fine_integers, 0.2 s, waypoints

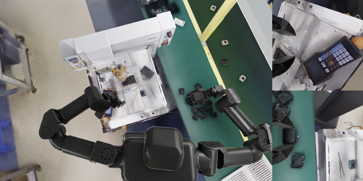R 329 -258 32, -13 40 -91, 96 29 -1, 46. L 320 221 79, 25 -23 -94, 68 74 0, 56. Camera 139 101 1267, 20 1 -98, 3 -100 -1
32906,-25768,3190,-16418,-22203,-3559,4564,32036,22128,7889,10236,26243,-1762,5621

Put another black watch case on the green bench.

32782,-25445,2202,-16392,-22185,-3581,0,32042,22135,7890,10232,26254,-1776,5641
